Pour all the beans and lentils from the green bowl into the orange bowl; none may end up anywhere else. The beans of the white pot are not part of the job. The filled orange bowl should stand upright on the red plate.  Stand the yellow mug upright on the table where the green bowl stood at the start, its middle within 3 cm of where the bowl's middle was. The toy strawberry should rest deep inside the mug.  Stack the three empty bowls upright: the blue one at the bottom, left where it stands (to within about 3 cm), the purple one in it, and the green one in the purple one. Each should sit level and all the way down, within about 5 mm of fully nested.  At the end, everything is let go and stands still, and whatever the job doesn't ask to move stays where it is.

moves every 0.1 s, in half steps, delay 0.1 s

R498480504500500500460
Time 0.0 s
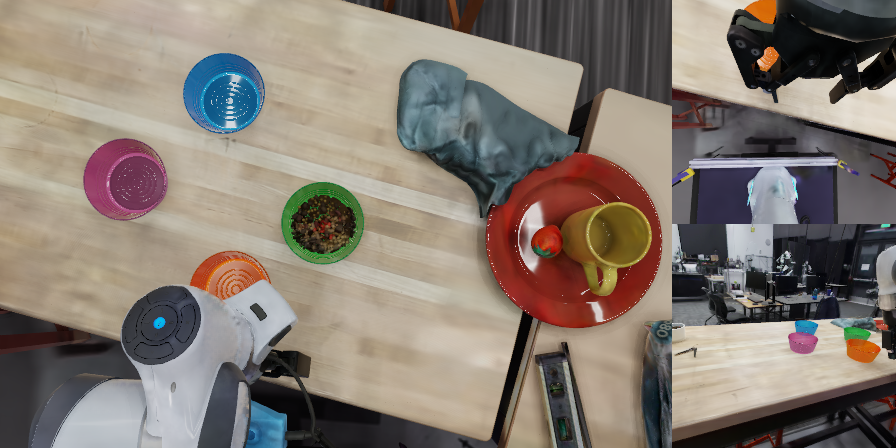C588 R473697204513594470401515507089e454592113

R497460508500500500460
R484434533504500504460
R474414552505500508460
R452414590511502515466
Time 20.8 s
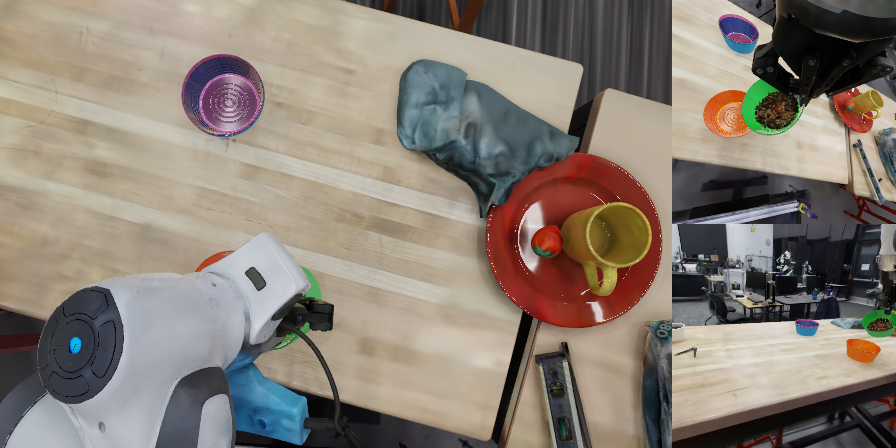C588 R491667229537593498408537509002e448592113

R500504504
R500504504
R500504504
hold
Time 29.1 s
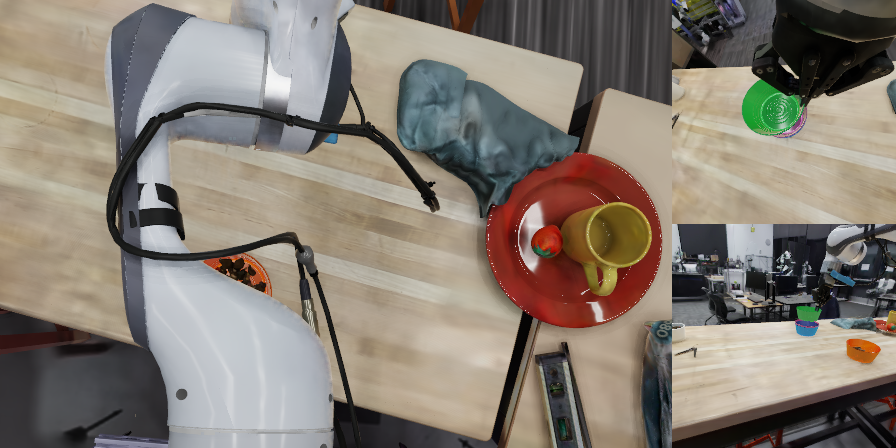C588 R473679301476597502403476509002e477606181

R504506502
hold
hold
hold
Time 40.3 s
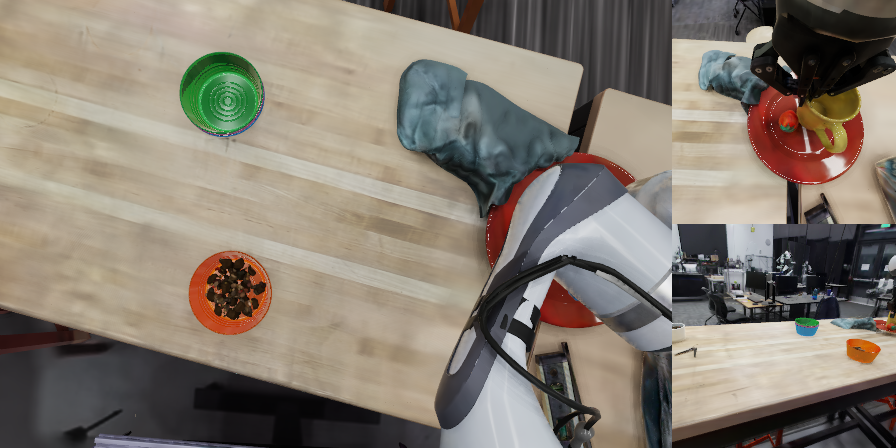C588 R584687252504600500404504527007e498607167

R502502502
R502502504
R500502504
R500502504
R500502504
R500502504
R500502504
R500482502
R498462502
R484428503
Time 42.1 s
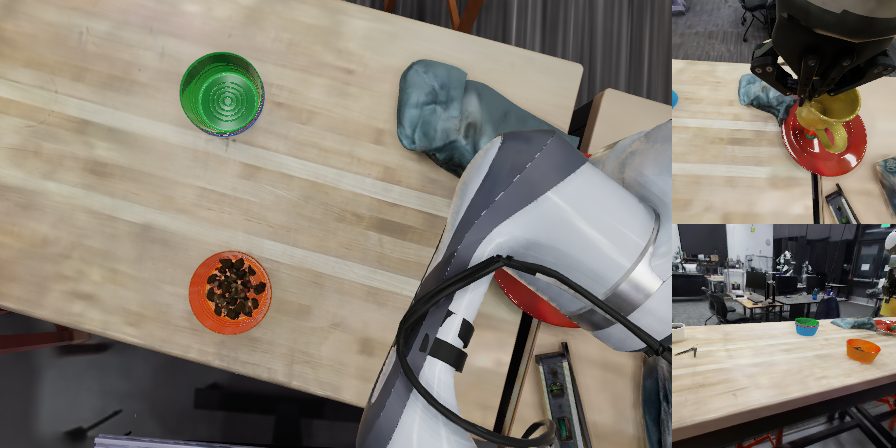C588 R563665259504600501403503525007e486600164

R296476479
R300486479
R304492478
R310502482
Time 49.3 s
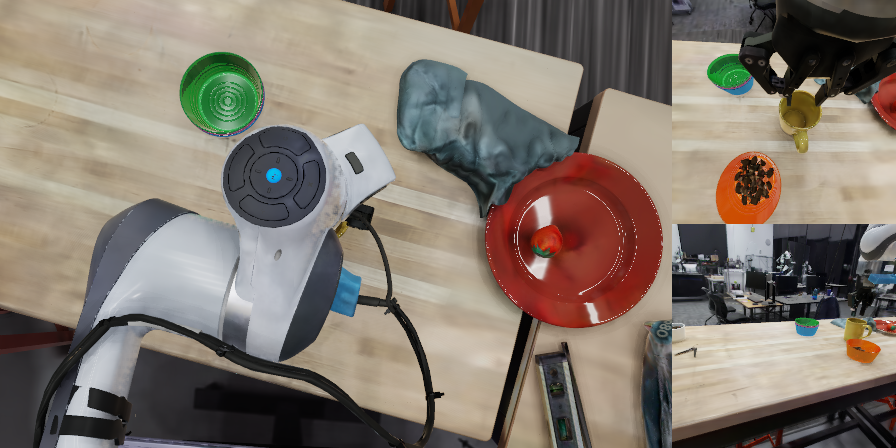C588 R497677259506600502405505530048e457589146

R663504478495510508513
R665510482495510508500
R667514486495508508500
R666514488495508508500
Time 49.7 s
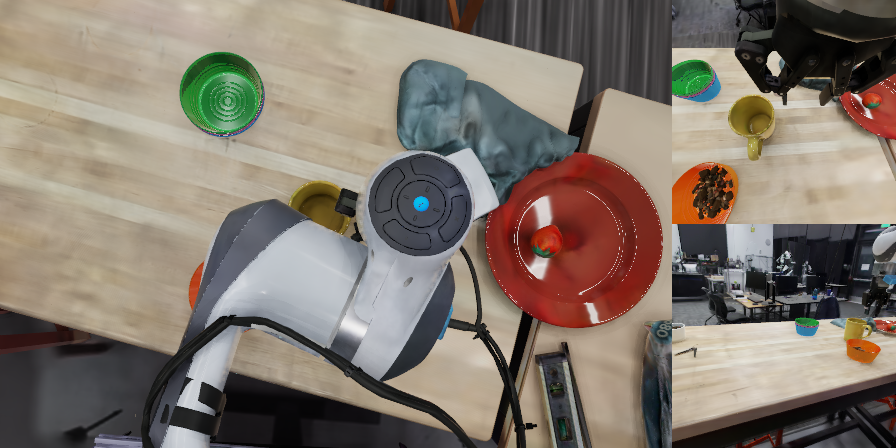C588 R521677254506600502407504537061e462590148

R668516490495508508500
R668516490497510508500
R668518490497510510500
R668520490497510510500
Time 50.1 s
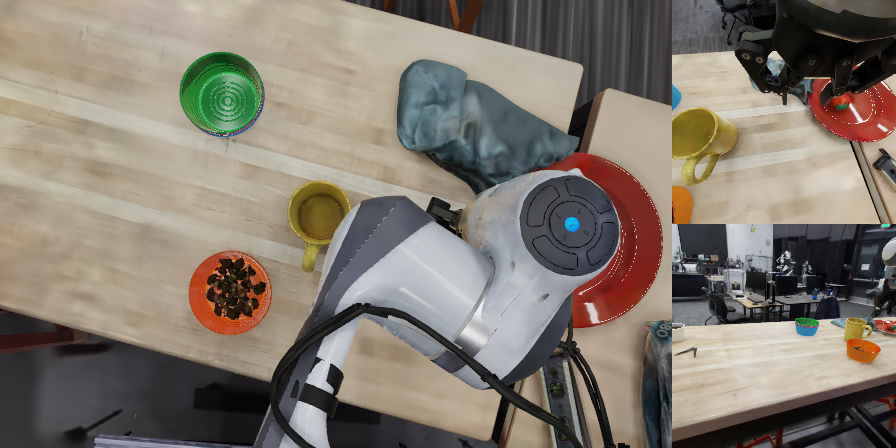C588 R546679250505600502410503544061e472592154

R656522491495508510500
R644522493495504510500
R614524500495500508500
R590524503497498508500
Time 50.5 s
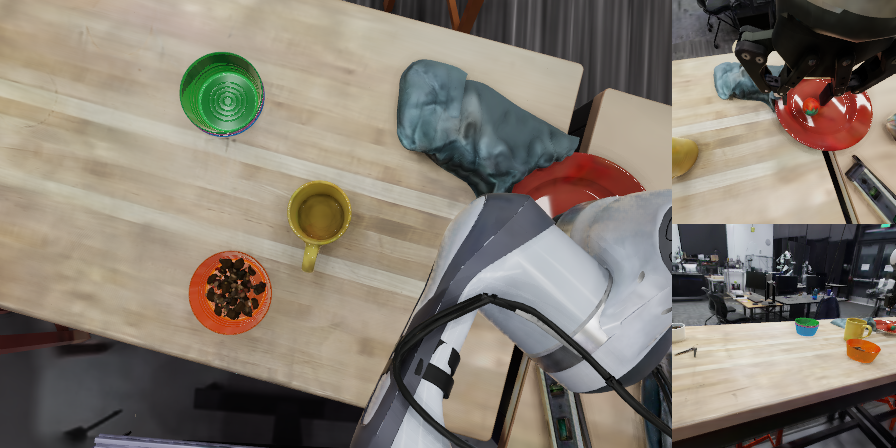C588 R568682246504600502413503550061e483597160

R555518508497496508500
R531512508497496508500
R513504507497496508500
R506502504496494506500
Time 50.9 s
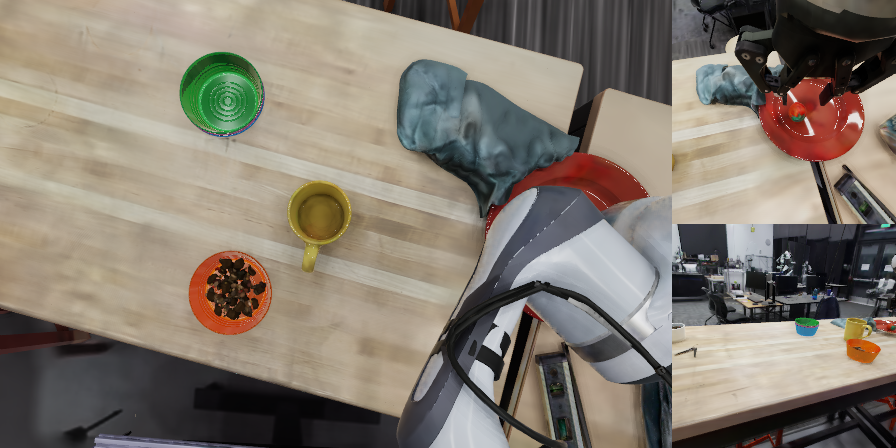C588 R577684246503600501414502551061e489601163

R504500502496494506500
R502502502496494506500
R504504502498496506500
R504504504
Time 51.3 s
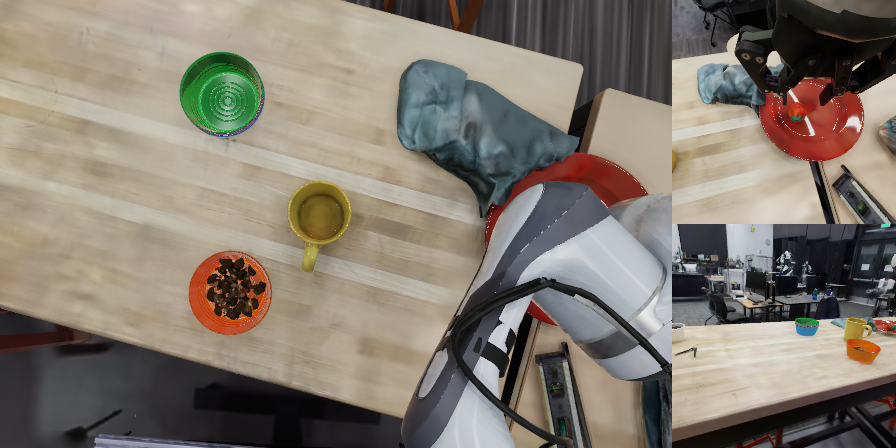C588 R577684246502600500413502549061e490601164

R502504504
hold
R496498502
R494498502
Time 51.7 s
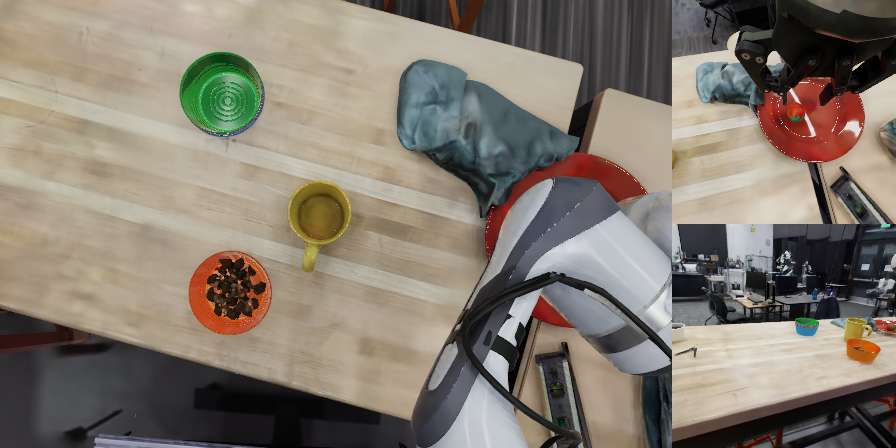C588 R578685247501600499413501549061e491603165

R494498502
R494498500
R496498500
R496498498
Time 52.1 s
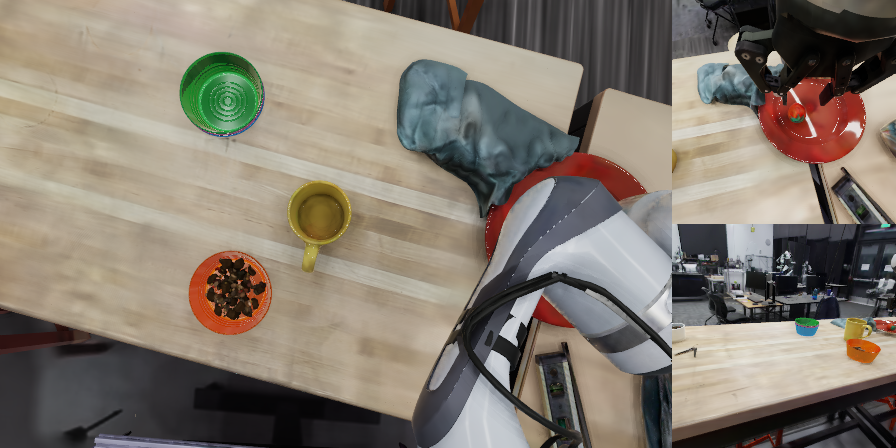C588 R578685247500600500413500549061e491603165

R498498498
R498498498
hold
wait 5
R498502498
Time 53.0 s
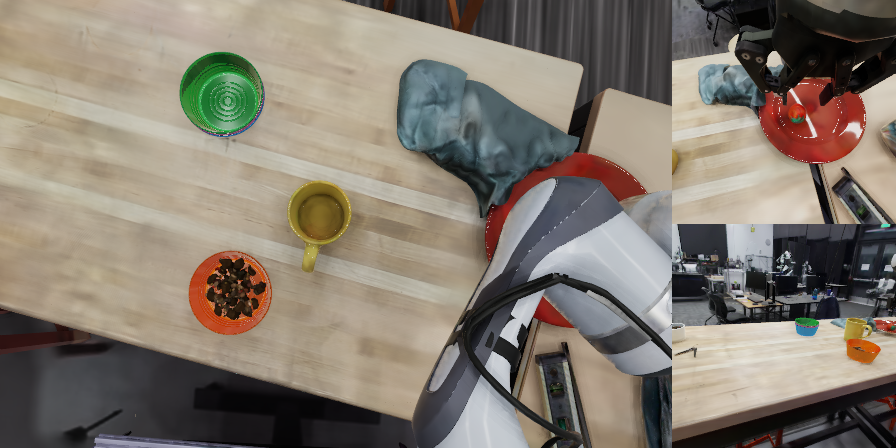C588 R578684247500600501413500549061e491603165

R498502496
R498502496
R498518498
R498532498
R498554500
R502572504
R507578508
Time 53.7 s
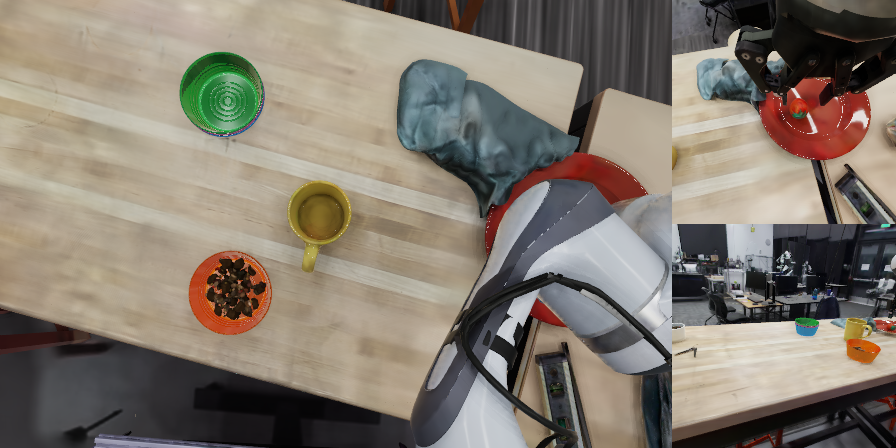C588 R576688246499600499413499549061e491603165

R511578509
R513564511
R515548513
R515532513
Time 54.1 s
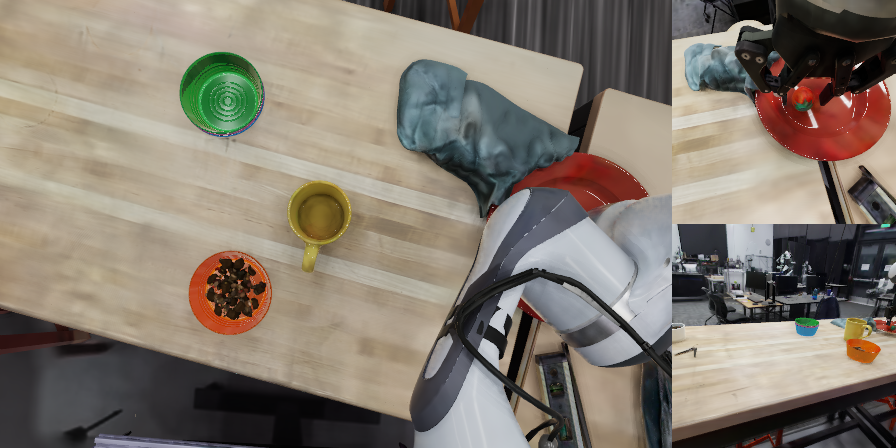C588 R575698245498600499413499549061e492603166

R515522513504500494500
R515516513504500494491
R515514513504500496491
R515512513502500496489
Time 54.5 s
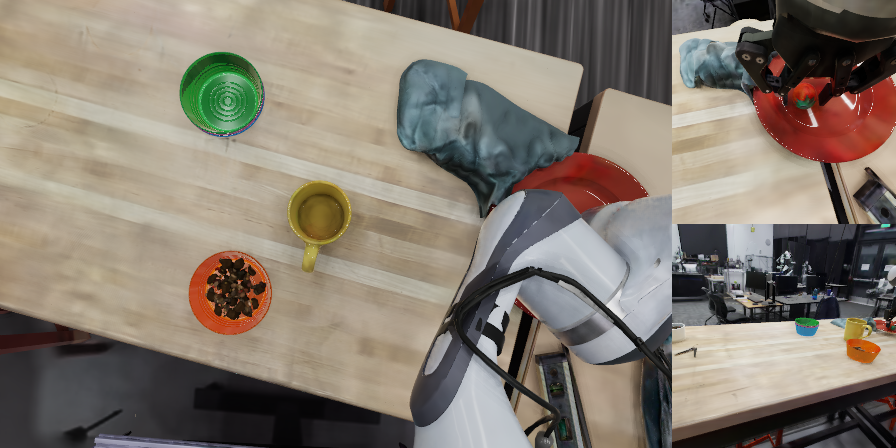C588 R575700245498600499413499549055e493604166

R515512513
R515512513504500496460
R515512513504500496460
R515512511502500496460
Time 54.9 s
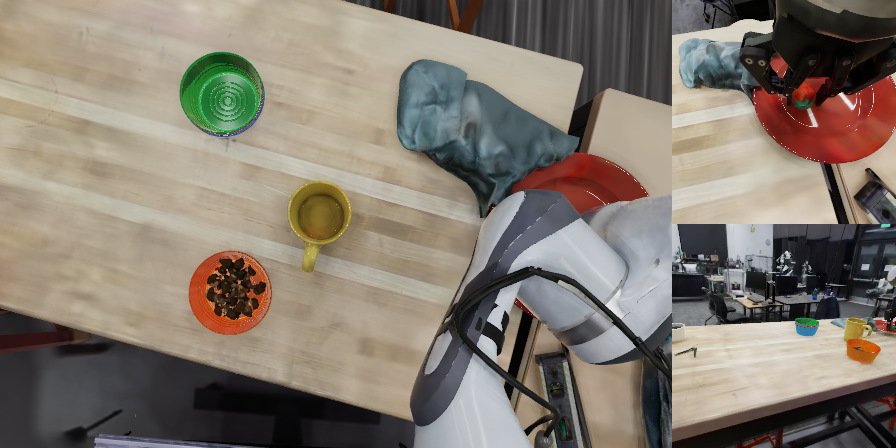C588 R576700246499600500413499549043e493604166

R511510507500500498460
R508510505500500498461
R508510505500500498461
R508510505
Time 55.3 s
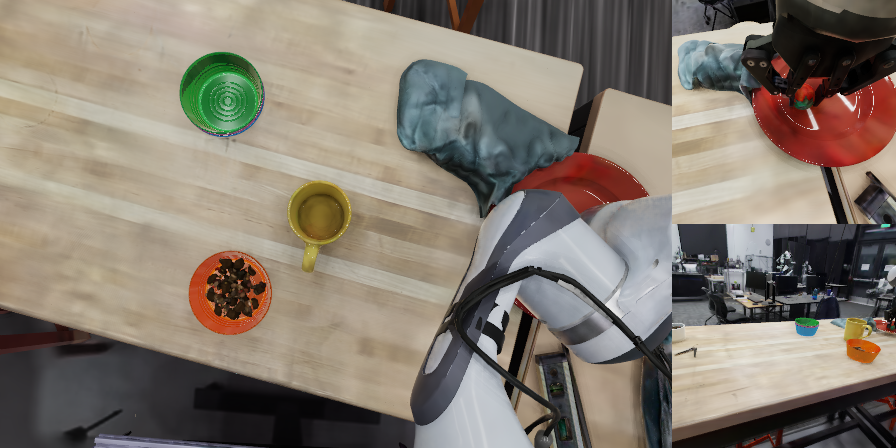C588 R576700246500600500413499549039e493604166

R506510504
R506510502
R504510502
R504510502
R504510502
R504510502
R504510502
R504510502
R504510502
R504510502
R504510502
R500490502
R496470502
R470442506
R447412510
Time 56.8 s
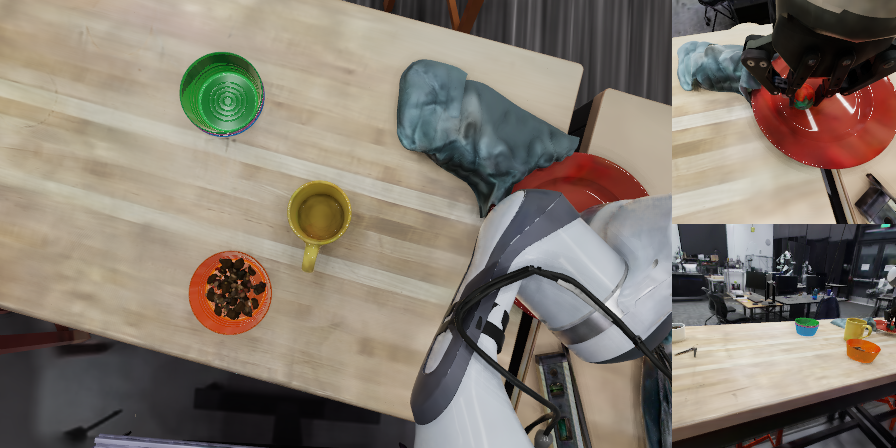C588 R577700247500600501413500548039e492603166

R400394509
R362384508
R332394506496504502490
R313410500496506502490
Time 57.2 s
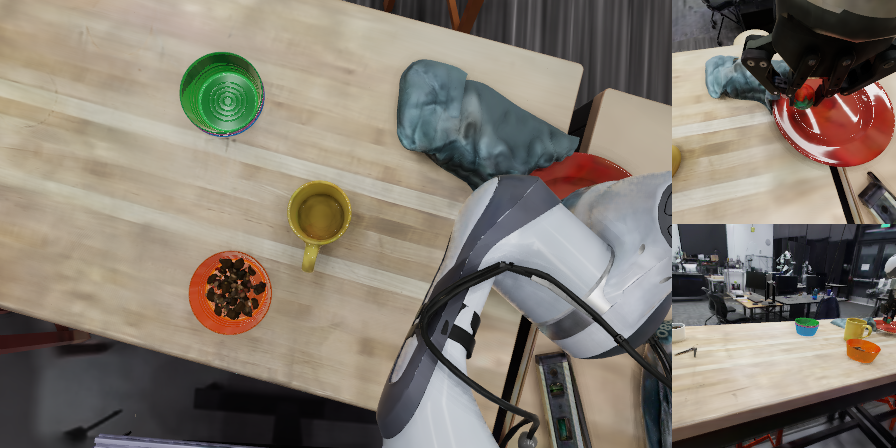C588 R567689252501600502412500547039e486600164

R307428494496506502490
R307440488496506502490
R308448486496506502490
R312452484496506502490
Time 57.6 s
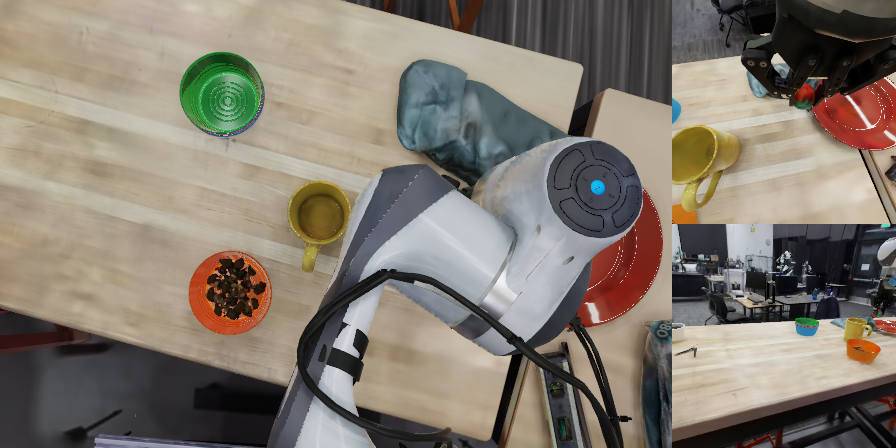C588 R541679257501600502411500546039e474594158

R314456484496506502490
R316460485494508500490
R330468484494508500490
R346474483494506500490
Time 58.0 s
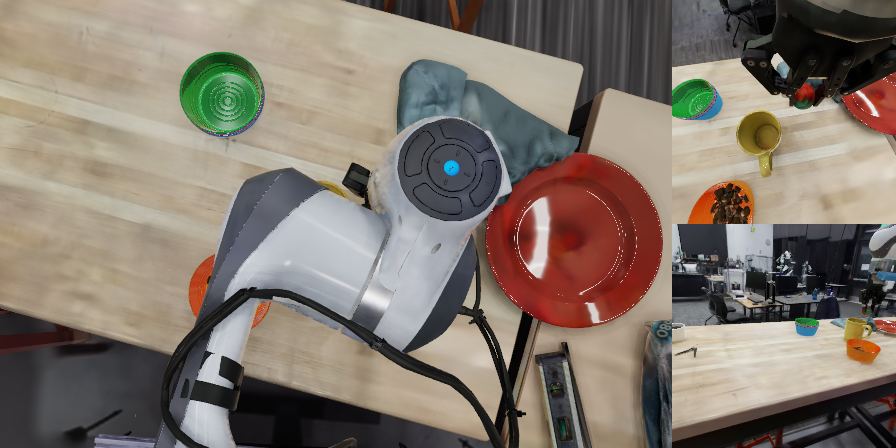C588 R515674260501600502411499546039e465591152

R380488481496506500490
R410500477496506500490
R448502474496508500490
R472498474496508500490
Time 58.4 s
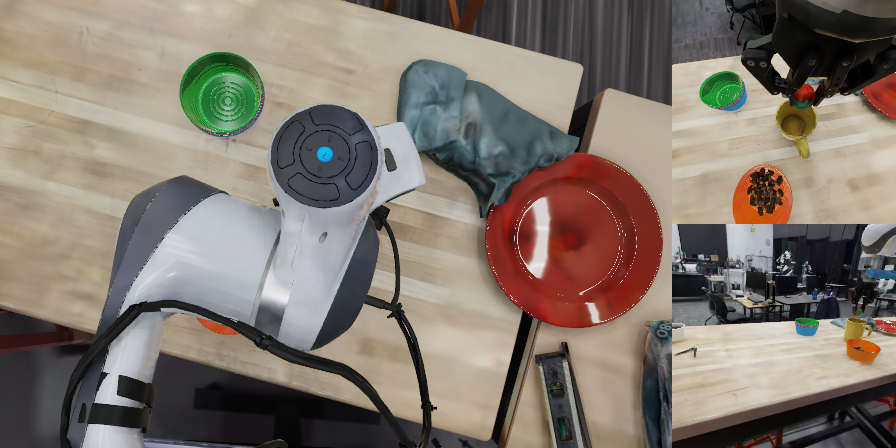C588 R497674261501600501411500546039e460590148

R486494479498508500490
R491490481498506500490
R491488483500506500490
R491488483
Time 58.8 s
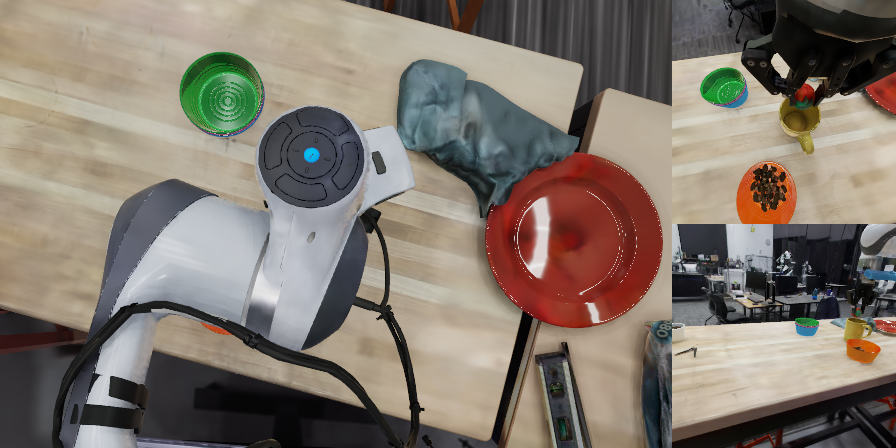C588 R495675261500600501412500547039e459590148

R493488482
R495490484
R497494488
R497498492
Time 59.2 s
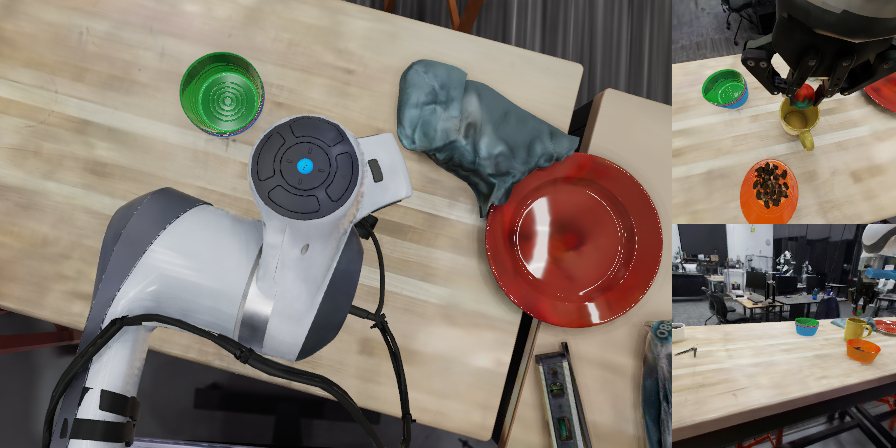C588 R495673259501600501413500549039e458589146

R500502496
hold
hold
hold
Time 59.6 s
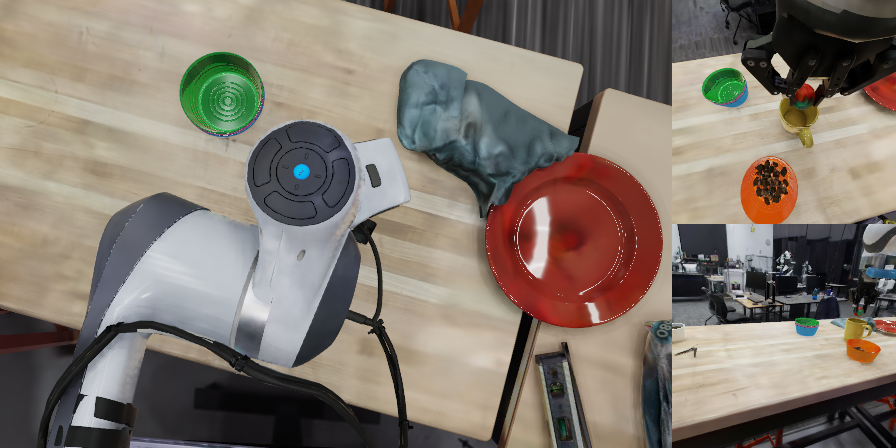C588 R494673258501600501413500549039e457589145

hold
R502500504
R500500504
R500500504
R500500504
R500500504
R500500504
R500498504
R500498504
R500498504
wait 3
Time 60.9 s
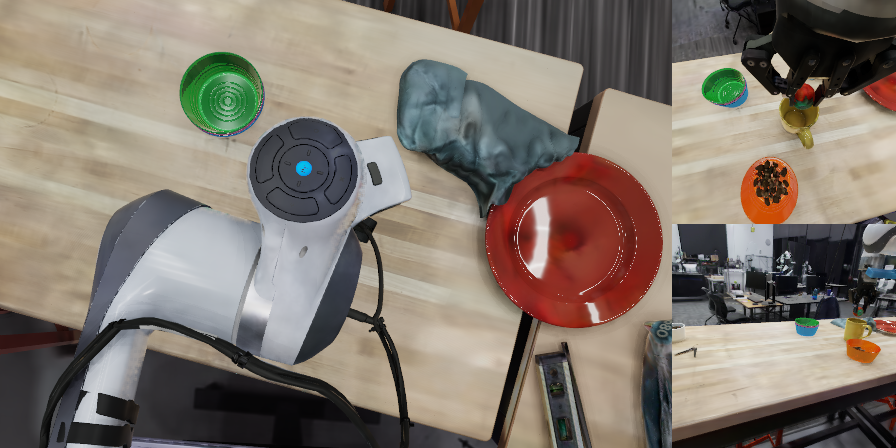C588 R494673258501600501413500549039e458589146

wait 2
R500518500
R500538500
R500562500
R502582502
R502582504
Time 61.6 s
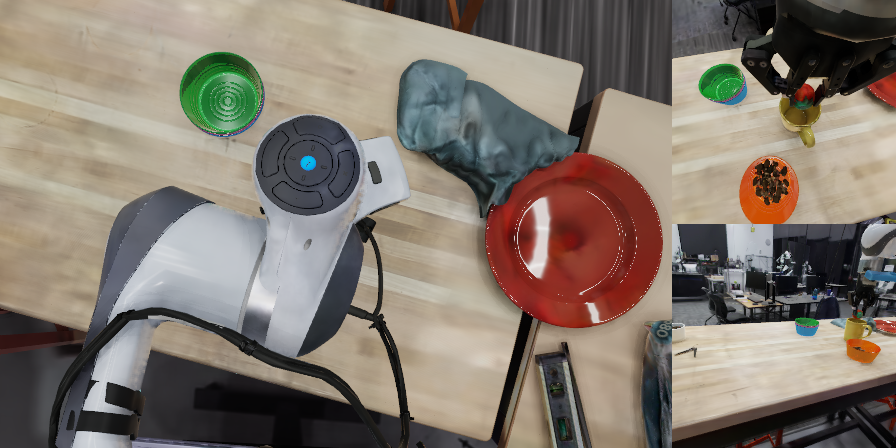C588 R494677258499600499413500549039e459590147

R502576504
R502560502504500496490
R502546502506500496490
R504532502506500496490
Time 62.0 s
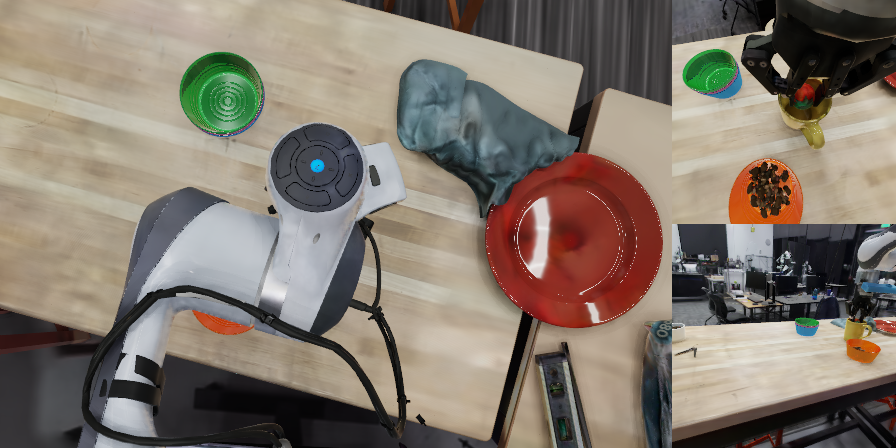C588 R494688258498600498413499549039e460590150

R504522502506500494490
R504514502506500494514
R504510502506500494506
R504510502506500494506
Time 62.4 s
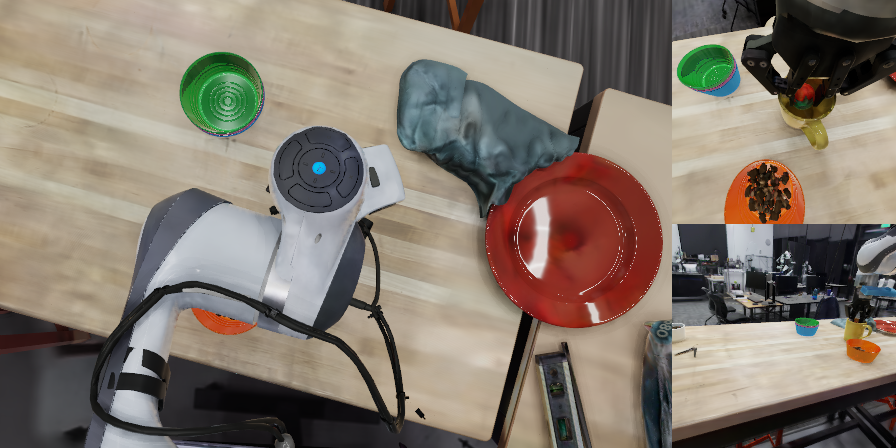C588 R494690258498600498413499549042e461590151

R504510502506500494500
R504508498504500494500
R502504496
R502500494
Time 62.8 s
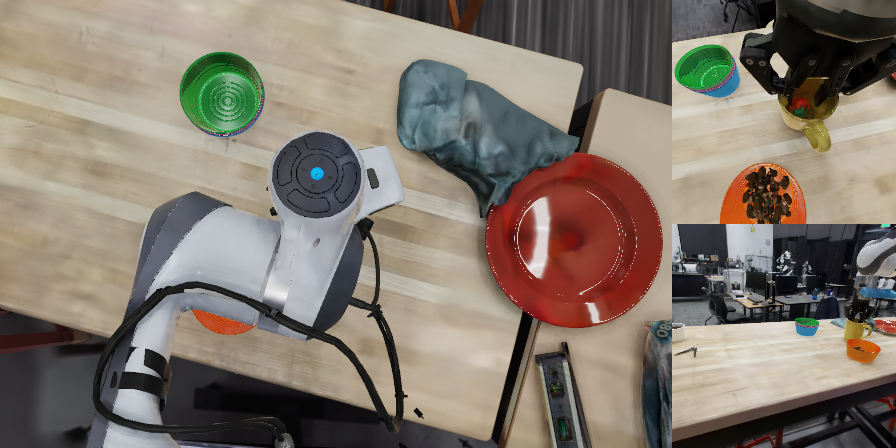C588 R494691259499600500413499549044e461590151

R500496494
R500496496
R500496498
hold
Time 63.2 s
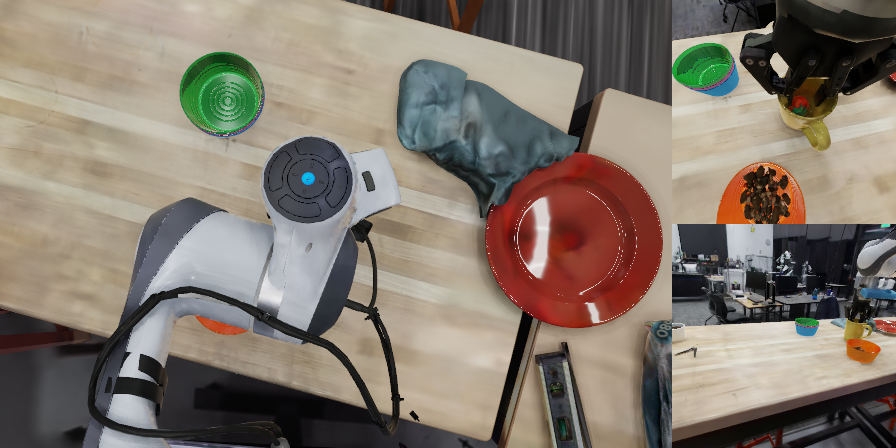C588 R494691259501600500413501549044e460590150

hold
hold
hold
R502480500500500502487
R502460500500500502487
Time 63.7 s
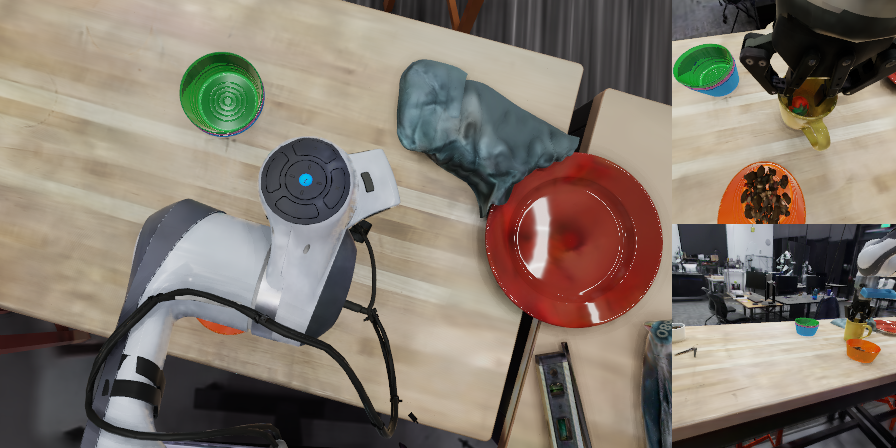C588 R494691259501600500413501549043e460590149

R502434500500500502490
R498412498
R489416483
R480430469
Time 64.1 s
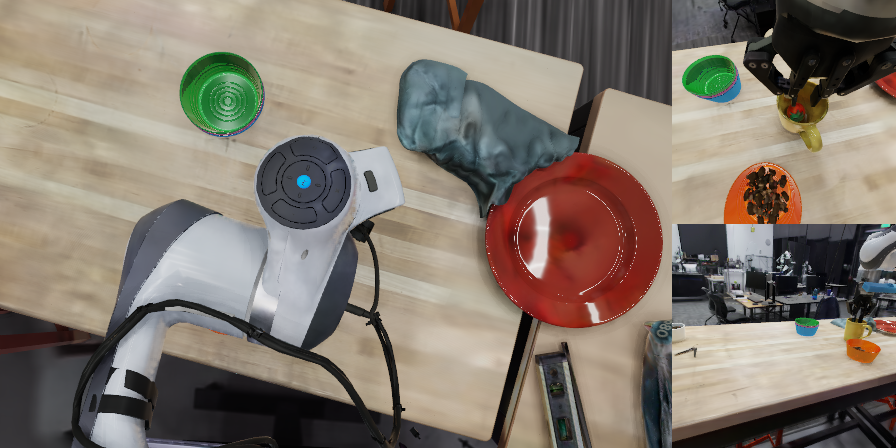C588 R495684259502600502413501549031e458590147

R463456439499496510500
R450476413501496518500
R433496379506492528500
R423508353510488533500
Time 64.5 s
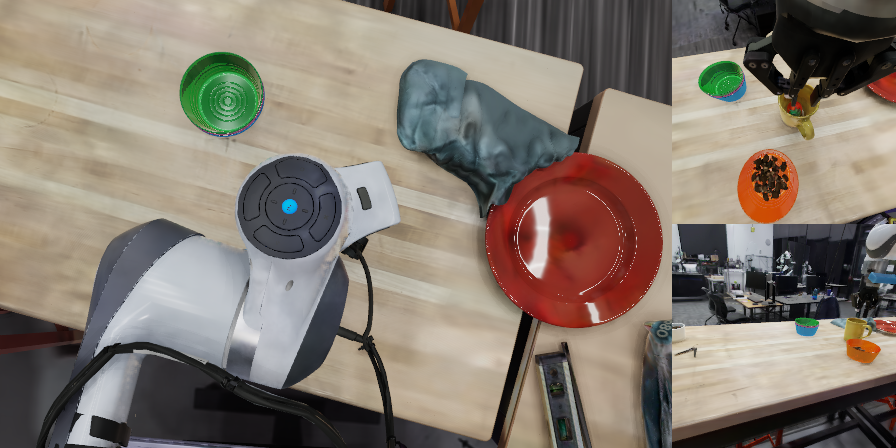C588 R492677252500600503413499549031e454589139

R421520347514486533500
R423526351516486531500
R435534382514488525500
R448538416511492519500
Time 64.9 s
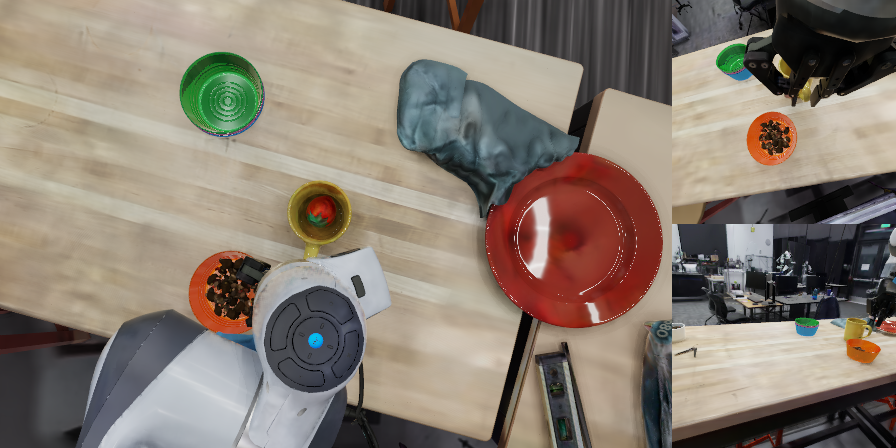C588 R483681233486599507412485546031e447591122

R464526452509494511500
R477514482507494508500
R486504501506494506500
R491498509506496506500
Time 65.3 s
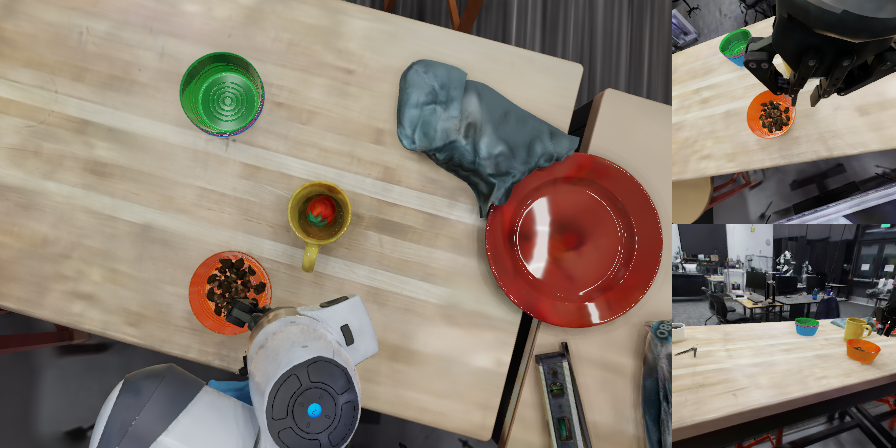C588 R479685223482598508412481544031e443593112

R493496511507496508500
R493496511507496508500
R495496508504496506500
R496498506
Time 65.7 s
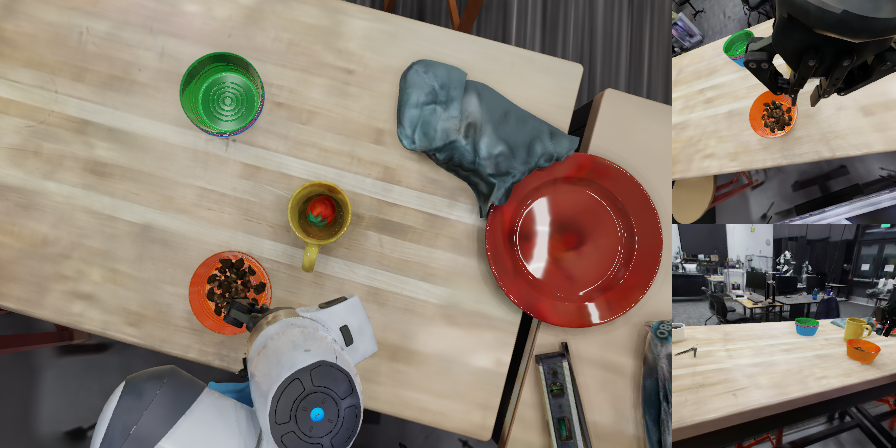C588 R478685224480598510412478543031e443593112

R498498504
hold
hold
hold
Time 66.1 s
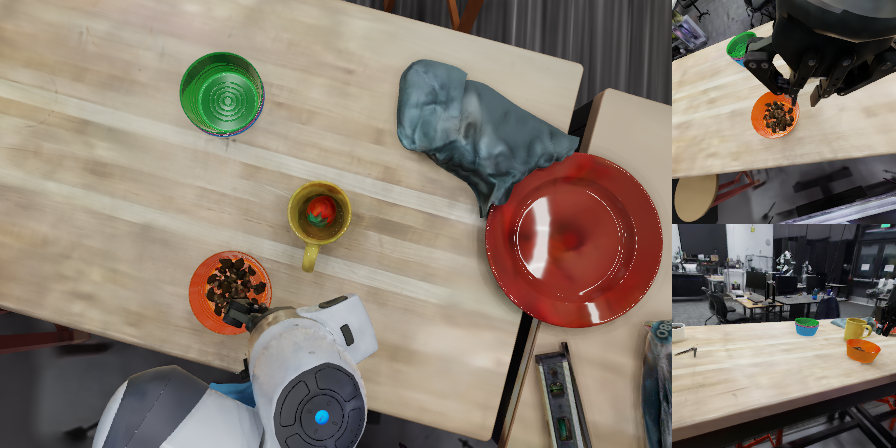C588 R477685225479597510412477541031e443593112

R496518504
R492536507
R486560507
R482578507
R482576505
R482566505
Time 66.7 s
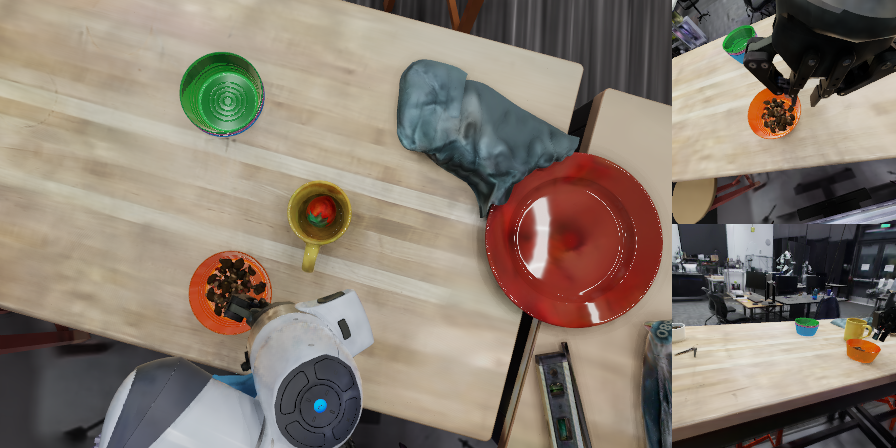C588 R476692226479597511412476542031e444592114

R488542503498500498468
R492522503500500498468
R494510502500500498472
R494504500500500498482
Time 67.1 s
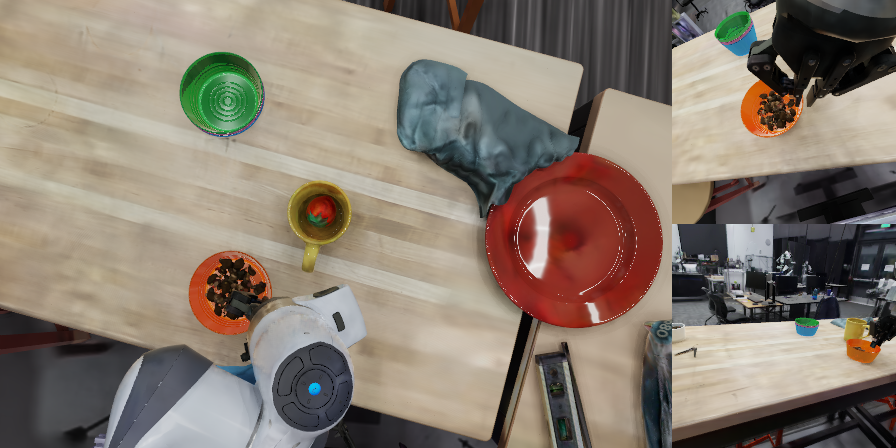C588 R475698226479597510412476542014e446591117

R494504500500500498491
R494504498
R496504498
R496504498
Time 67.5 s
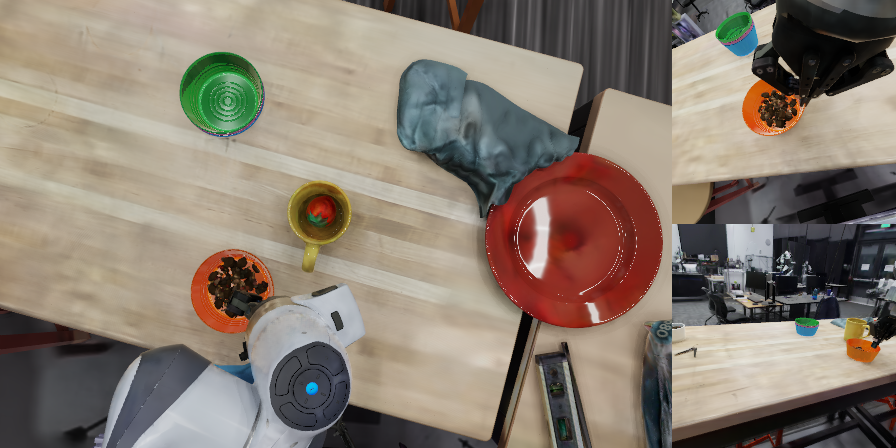C588 R475698227479597511412476542002e446591117

R498504496
R500504496
R500504494
R500504494
R500504494
R502504494
R502504496
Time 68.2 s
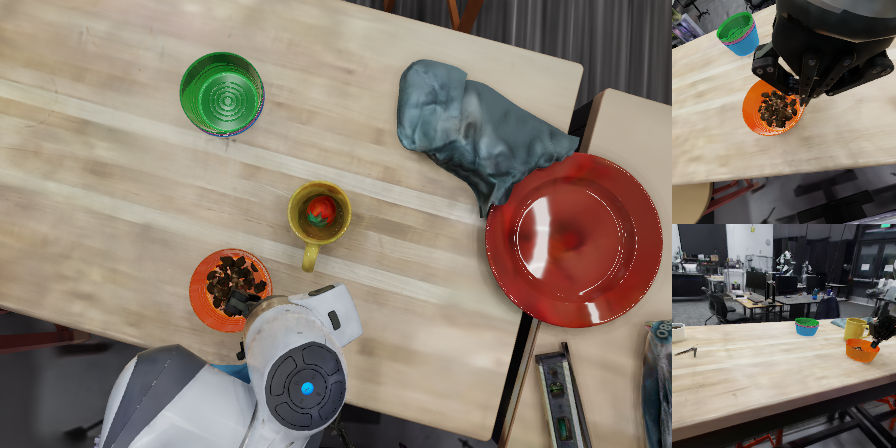C588 R474698227479597511412476541002e446592117

R502504496
R502504496
R502504496
R502504496
R502504496
R502482496
R502460496
R510418497
R518376497498502500498
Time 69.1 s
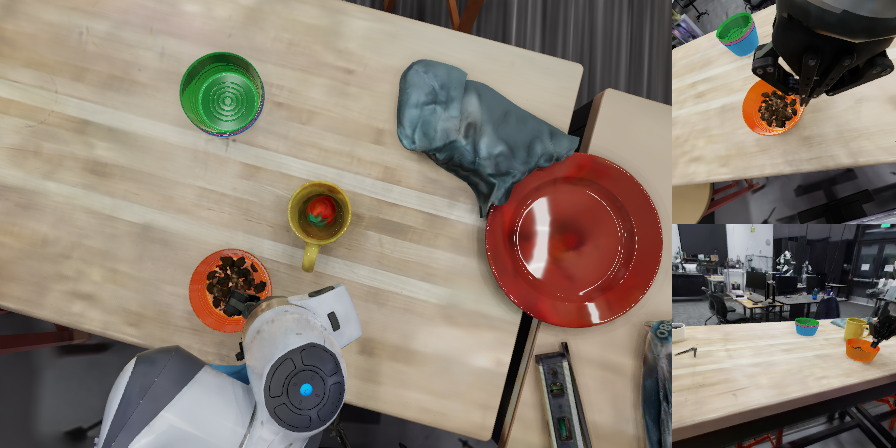C588 R474697227479597511412476542002e445592116

R546342501498506500498
R572326503498508498498
R609342504498510498498
R635364506496512500498
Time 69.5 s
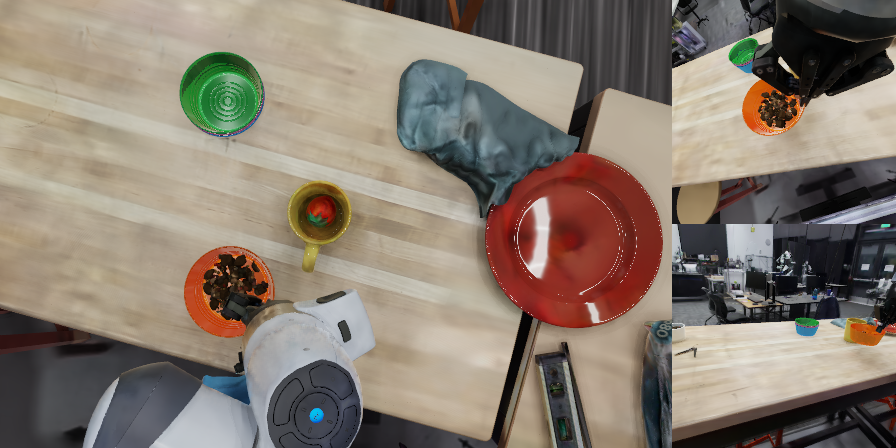C588 R478680227480597513414476544002e443593113

R659400508494512500498
R673430511492512501498
R684460517492510503498
R688480518492508503498
